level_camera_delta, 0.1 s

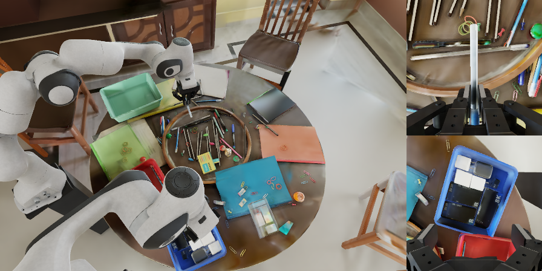R -42 805 180, 0 100 0, -73 0 -69, 85. L -82 981 782, 1 99 -12, -94 -3 -33, 8. Camera 1122, 0 86 51, 100 0 0

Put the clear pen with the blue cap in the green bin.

L406494524498494497492
